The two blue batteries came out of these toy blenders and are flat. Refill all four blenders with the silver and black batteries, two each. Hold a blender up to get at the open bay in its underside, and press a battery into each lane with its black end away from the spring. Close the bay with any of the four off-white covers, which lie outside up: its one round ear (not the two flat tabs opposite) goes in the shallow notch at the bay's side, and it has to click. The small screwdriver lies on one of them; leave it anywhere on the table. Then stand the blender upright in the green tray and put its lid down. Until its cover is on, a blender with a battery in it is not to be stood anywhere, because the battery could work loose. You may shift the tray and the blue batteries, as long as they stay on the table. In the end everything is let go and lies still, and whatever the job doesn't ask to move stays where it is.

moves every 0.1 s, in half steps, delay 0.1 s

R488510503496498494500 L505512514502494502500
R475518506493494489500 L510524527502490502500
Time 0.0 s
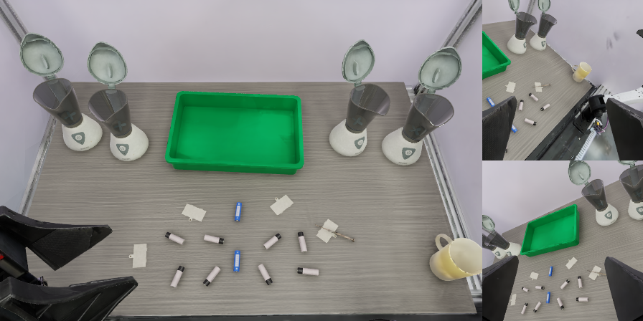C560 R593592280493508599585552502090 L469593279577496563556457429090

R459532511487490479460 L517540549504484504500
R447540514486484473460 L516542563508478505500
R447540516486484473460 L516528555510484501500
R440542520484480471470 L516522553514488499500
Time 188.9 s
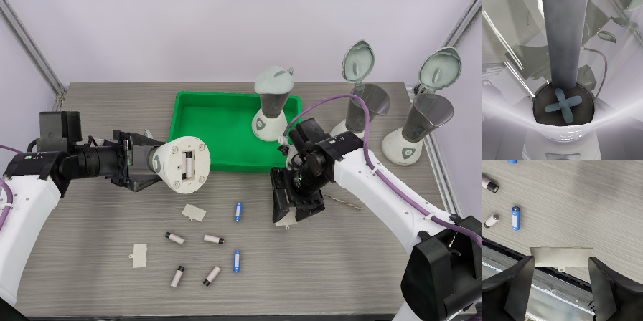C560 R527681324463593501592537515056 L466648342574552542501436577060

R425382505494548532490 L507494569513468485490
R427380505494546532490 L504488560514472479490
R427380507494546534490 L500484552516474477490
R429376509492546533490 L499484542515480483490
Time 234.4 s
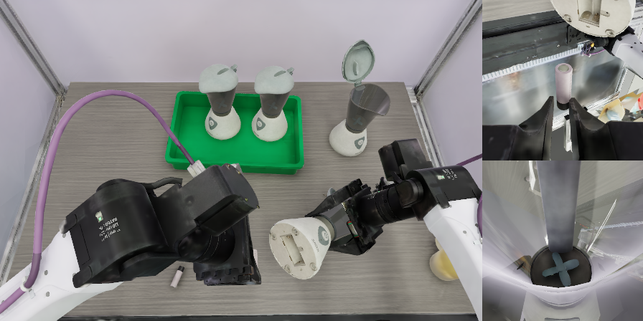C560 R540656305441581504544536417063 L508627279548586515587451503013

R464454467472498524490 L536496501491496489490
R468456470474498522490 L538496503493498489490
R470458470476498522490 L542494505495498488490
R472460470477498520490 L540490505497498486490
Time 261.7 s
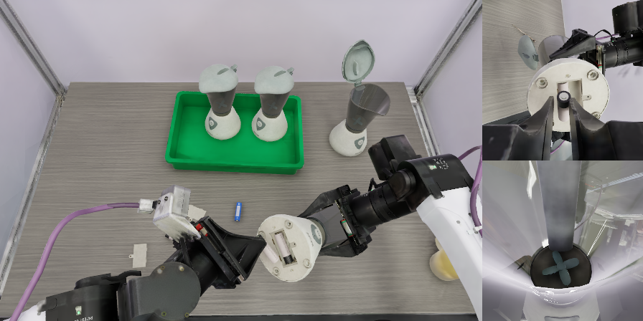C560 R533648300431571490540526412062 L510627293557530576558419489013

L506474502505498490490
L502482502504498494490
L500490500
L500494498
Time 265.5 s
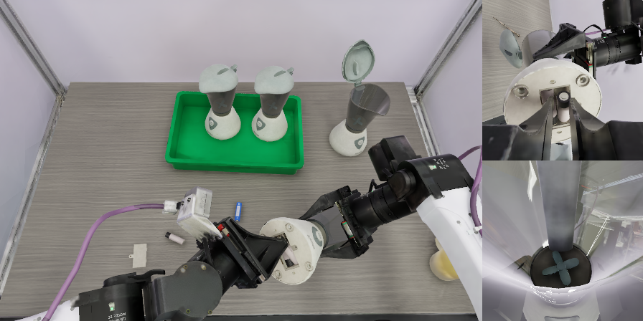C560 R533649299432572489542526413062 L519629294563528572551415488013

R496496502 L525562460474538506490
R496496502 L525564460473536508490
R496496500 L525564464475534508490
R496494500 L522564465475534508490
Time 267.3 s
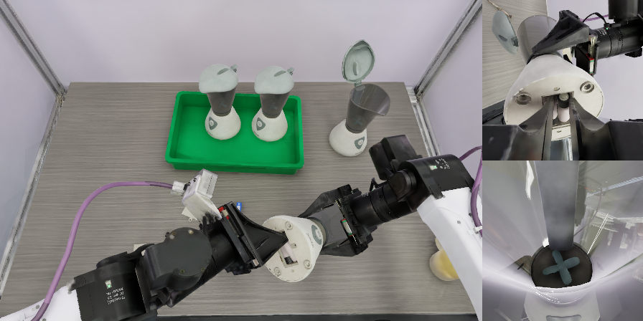C560 R533649301432572491539526412062 L519631296572531562547413489013

R499496492 L504514506493508512514
R499498492 L504518500493508512508
R501502492 L506524496493506510507
R503504492 L502536496493504512500
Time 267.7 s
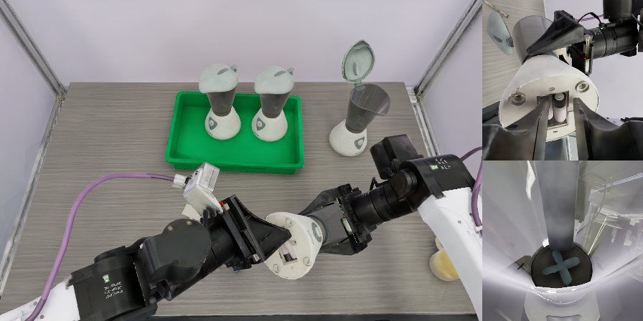C560 R533648301429570491537526411062 L520628297573531561547413488021

R502504494502496496490 L502536498493504512500
R502504494502496496490 L502536498493504512500
R502504496 L502534498493504512500
R502504496 L494518494495500512508
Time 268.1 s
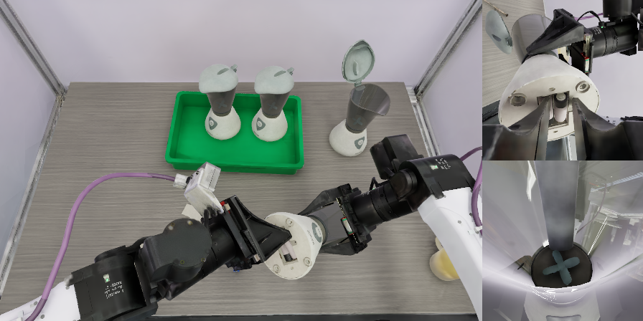C560 R533648301429570491538527411062 L520628296574532559547413488020

R502504496 L487502491497496510508
R502504496 L479492486499496510512
R502504498 L467488486499492510507
R504504500 L461484479501492508505
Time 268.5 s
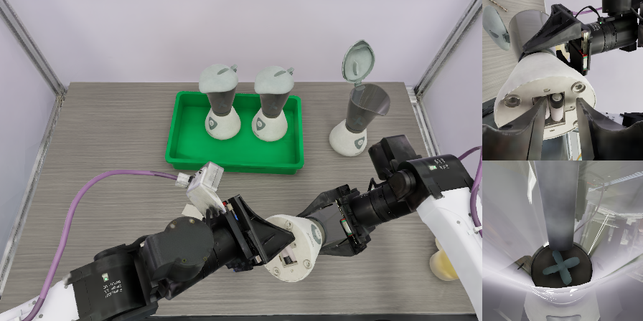C560 R532648300430570489539526412062 L520627295574534558549413488032

R506504504 L456484473502490506500
R506504506 L464478471502490502500
R506504506 L474474474502488498500
R506504506 L483468487500486496493
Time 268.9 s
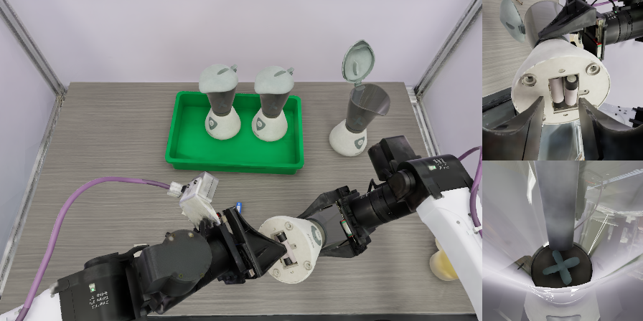C560 R532648300430570489540526412062 L516630290570541558557418489033

R506504506 L488462497498486496493
R504504506 L493458508496484496476
R504504506 L499464512494484498481
R504504504 L503476510494486498487
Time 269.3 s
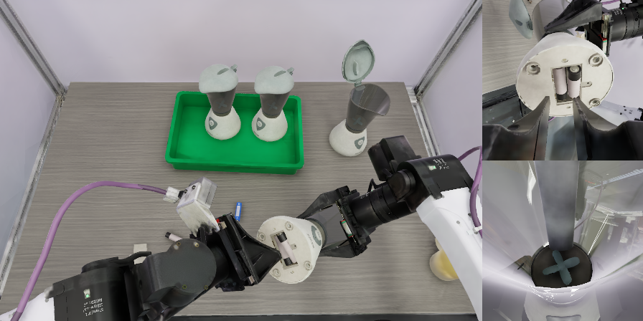C560 R532648300430570489540526412062 L516629289566545560561421493007

R504504504 L505482510494486498500
R504504502 L501478508496488494500
R504504502 L505472510499490492500
R502504502 L507470511501490488500
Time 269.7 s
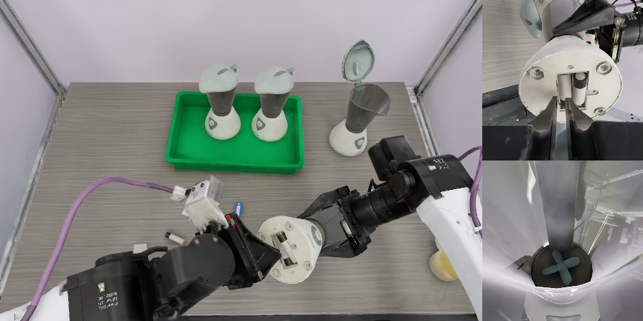C560 R533648300430571489540525412062 L517632290562551560565424497006

L507468511501492488500
L507468513501492486500
L507466513503492484500
L505462510503492484500
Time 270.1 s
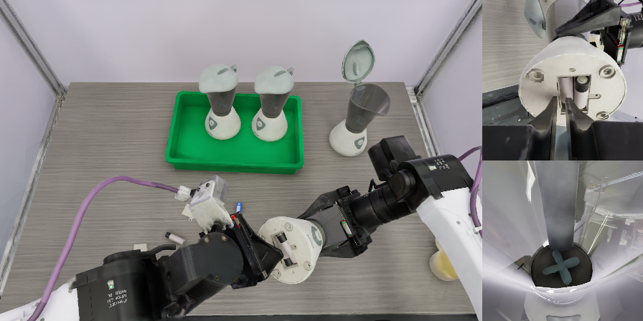C560 R533648300431571489540525412062 L518634290561553559567426498006

L506460506503492482500
L505460508503492482500
L503458508503492482500
L503460510503492482500
L503460510503492482500
L503460508503494484500
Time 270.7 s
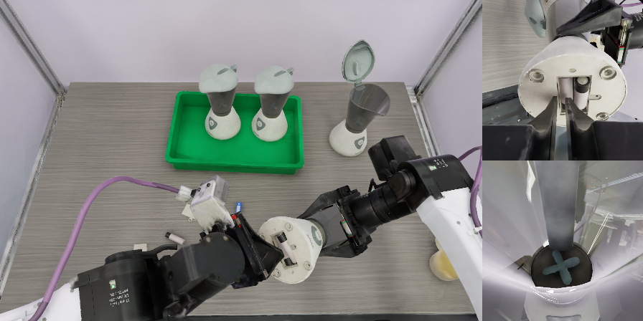C560 R533648300431571490540526412062 L518633291561552560566425499006

L501464508505494486500
L500470504503496490500
L500476502503498492500
L500480502502498494500
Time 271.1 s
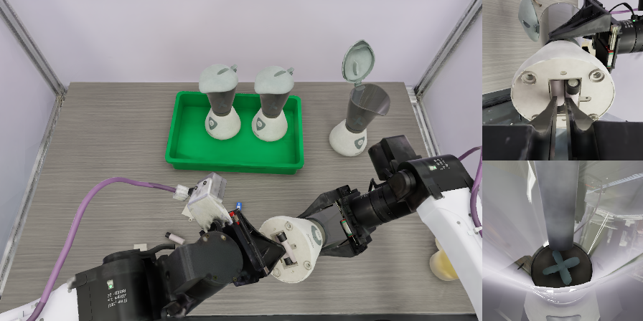C560 R533648300431571490540526412062 L519630292561549562562422500006

L498494500
L496506498
L498510496
L498512496
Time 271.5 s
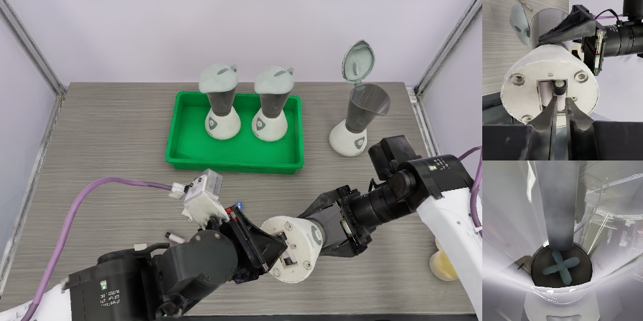C560 R533648300431571490540526412062 L519628292562546563560420500006

L498512498
L498510498
L498510496
L498510498
L498510498
L500510498
L500508498
L500506498
L500506498
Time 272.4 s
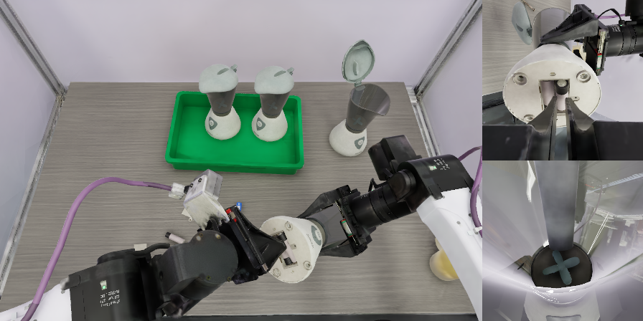C560 R533648300431571490540526412062 L518628292562547563561421500006

L502504498
L502504498
L502504498
L504506498
L504508500
L506512500
L508514501500502504500
L510518501
L512522503498502506500
L514524503498502506500
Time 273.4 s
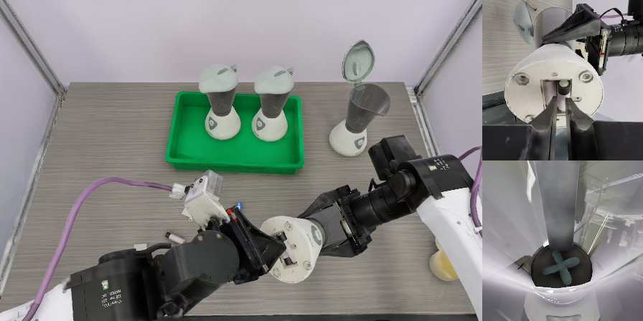C560 R533648300431571490540526412062 L519629292561548563562421500006

L514524503498502506500
L516524503498502506500
L518526505498502506500
L518524505498502506500
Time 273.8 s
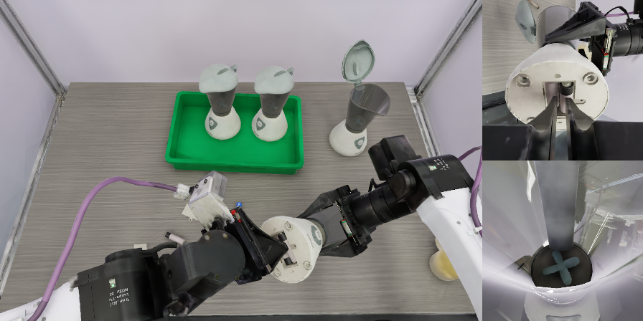C560 R533648300431572490540526412062 L520631292560550562563422501006

L518524505498500506500
L520522507498500506500
R498496498 L520522507500500506500
R496494498 L520522507500500506500
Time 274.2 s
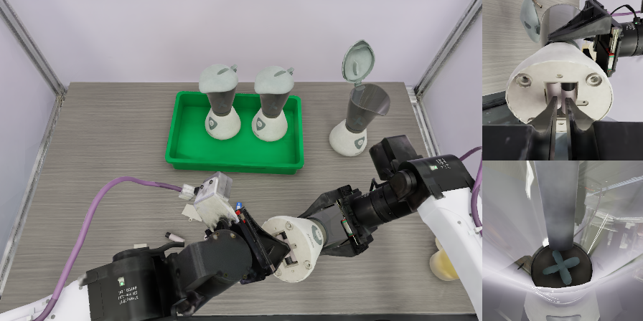C560 R534649301432573491540526412062 L521633293560551562564424501006

R494492498500498506490 L518520505
R492492497500498506490 L518518505
R492492495497498508490 L518518505
R492492495497498508490 L518518505
R492492495497498508490 L518516503
R492492495498498506490 L516516505
R492492495498498506490 L516516505
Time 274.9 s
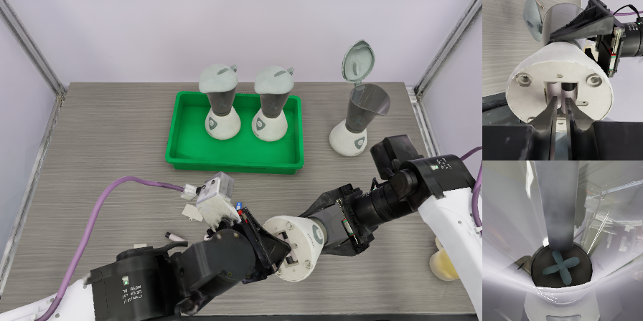C560 R534649301433573492540527412062 L521633293559551562565424501006

R492492495498498506490 L516516503
R492492495498498506490 L516516505
R492492495498498506490 L504508494
R492492495498498506490 L491498485
R492492495498498506490 L474484474
R492492495498498506490 L456470465
R496496496 L442464472500500506500
R504504500 L433460483500498506500
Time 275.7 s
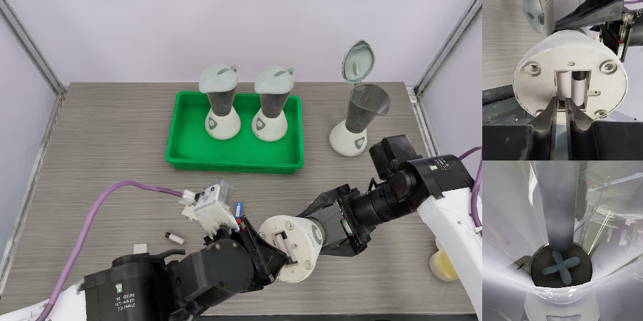C560 R532647300428569490540528412062 L518632288560554559567426499006

R508510505501502492490 L423482507499498516540
R508512505501502492490 L416510522498502528540
R508512507503502492490 L434520523498504526540
R508512507503502492490 L436536528496508532528
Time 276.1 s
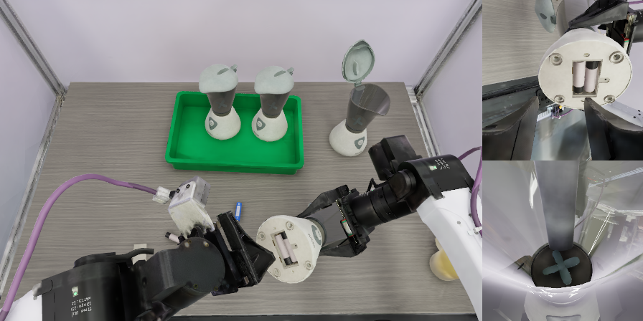C560 R532647300428569489539528412062 L507632290554559560573432501048

R508510507503502492490 L442540524494514534524
R508510505500502494490 L455532519494514526513
R506508504 L456540527492514528500
R504504504 L462548527490518529500
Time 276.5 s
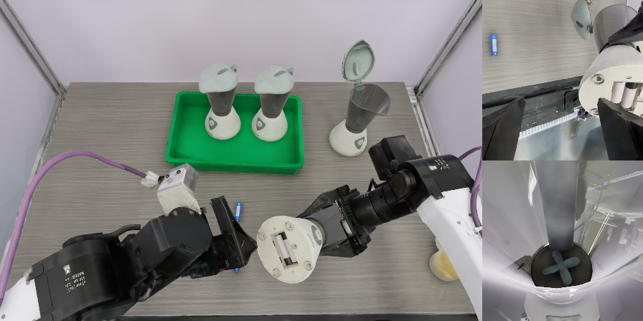C560 R533648300430570490540527412062 L499637294547568556582442501072

R502504502 L470544526490516525500
L472554534490516527500
L478558535488518527500
L482552533490516523500
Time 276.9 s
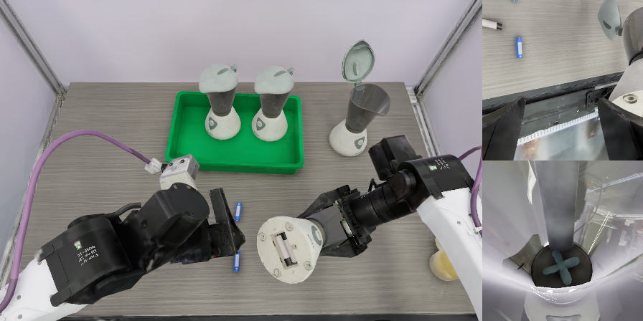C560 R533648300430571490540527412062 L495644299541576550588453499072

L483562541488516527500
L487564543488518525500
L489558541488516523500
L489560547490516523500
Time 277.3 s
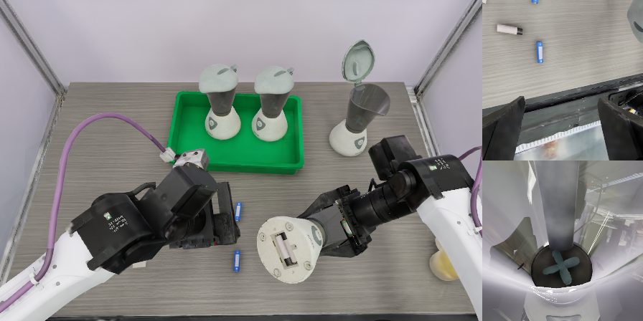C560 R533648300430571490540527412062 L492655306532585543594466497072

L491558547490518521500
L491548545493516518500
L488550553495516518500
L488552555495518518500
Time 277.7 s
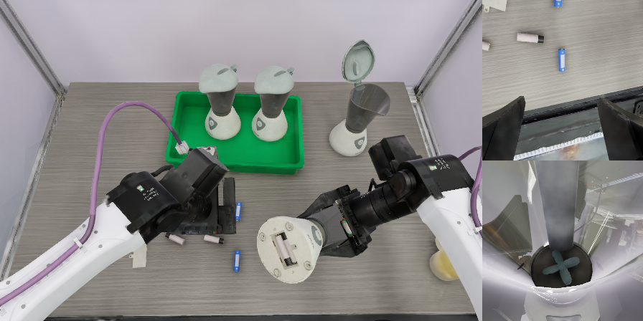C560 R533648300430571490540527412062 L490665312523591535597478494072

L490542553497518516500
L488548557495518516500
L482552559495520516500
L482544553495518514500
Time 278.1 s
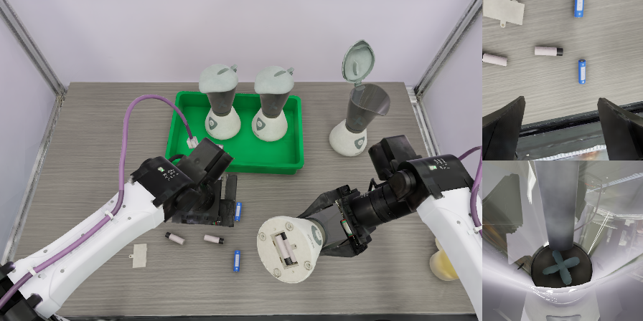C560 R533648300430571490540527412062 L487674319516594529598488487072

L476548554495520514500
L472550556493522514500
L472542552495522512500
L464548554493522512500
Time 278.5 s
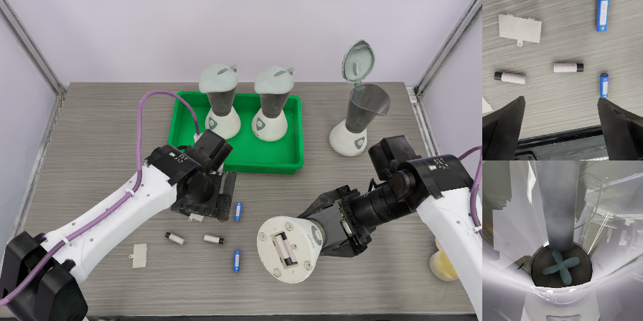C560 R533648300430571490540526412062 L482683326509597523598496480072

L463546547493522510500
L463544545493522510500
L476528534496516506500
L482526527496514502500
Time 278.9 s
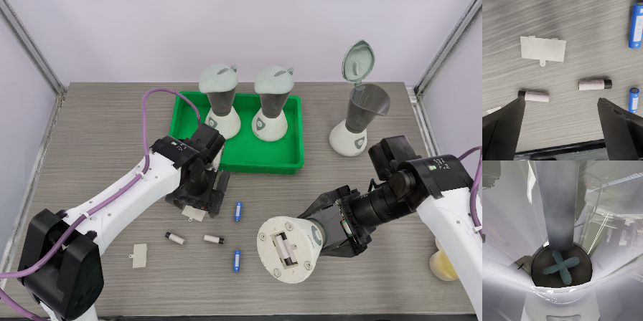C560 R533648300430571490540526412062 L476691331504598517596501472072

L488522521498512500500
L486524523498510500500
L484528521498508500500
L487528517496506500500
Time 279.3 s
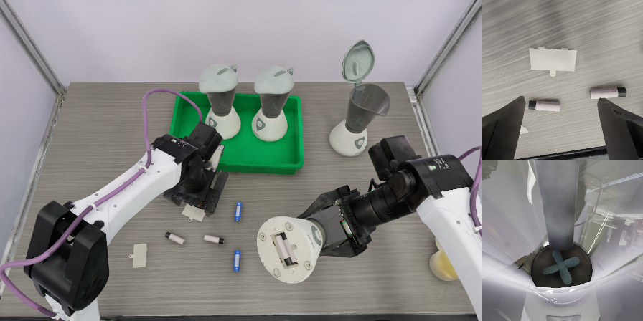C560 R533648300430571490540526412062 L475694334504599517594502467072

L489524513496504500500
L489524509494504500500
L487524507494504500500
L487524507496504500500
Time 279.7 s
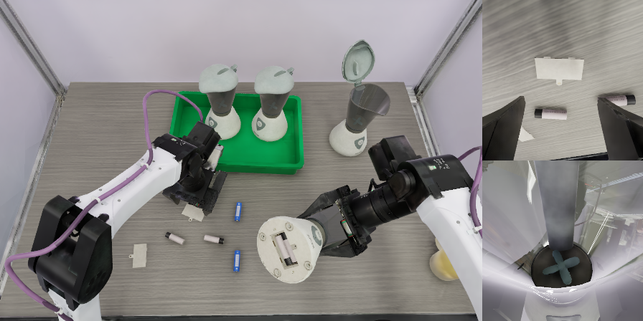C560 R533648300430571490540526412062 L473697335504599516594502465072

L490520505
L492516501
L492516497
L490516495494500502500
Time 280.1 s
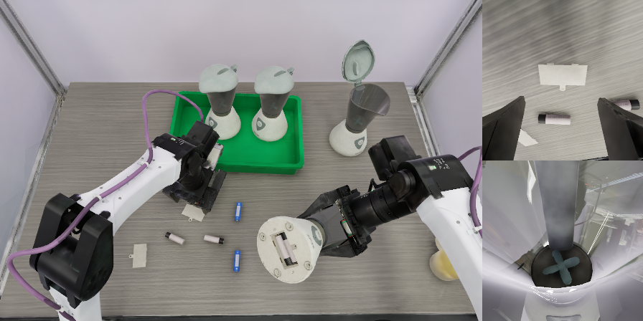C560 R533648300430571490540526412062 L473697337504598517593502463072

L490516493492500501500
L490516493492500501500
L492514493494498502500
L494508494
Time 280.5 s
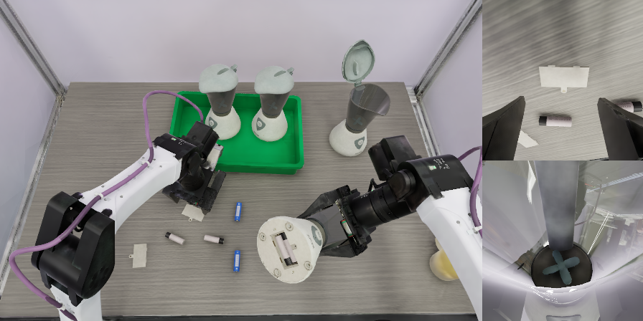C560 R533648300430571490540526412062 L472699337504599515593502464072

L496502494
L498500494
L498500496
hold
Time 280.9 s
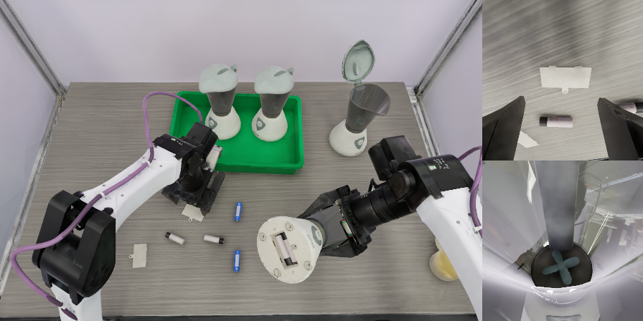C560 R533648300430571490540526412062 L472700336504599514593502464072

hold
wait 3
L502512502
L506524502500502500500
L508532505
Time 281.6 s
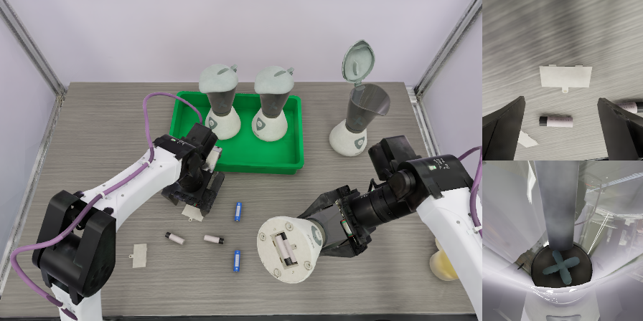C560 R533648300430571489540526412062 L472700336503599513593502464072

L507528509
L509528513
L511524513
L511524513
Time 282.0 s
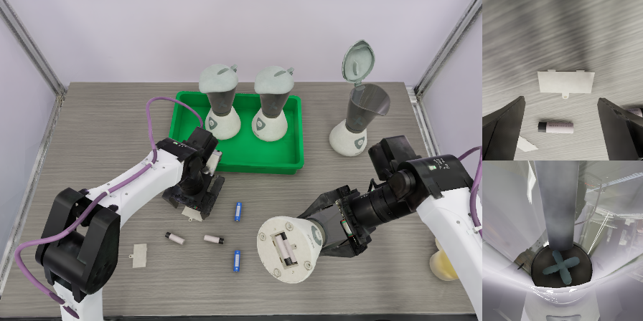C560 R533648300430571489540526412062 L472704336503599513593502464072

L509520511
L509516511
L509512511
L509510511
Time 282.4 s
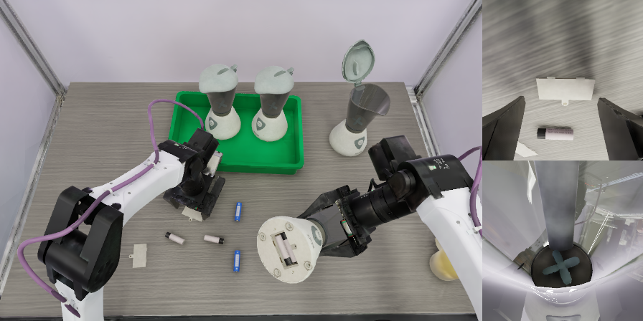C560 R533648300430571489540526412062 L472705336503599513593502464072

L507510509
L507510509
L507510509
L507514509
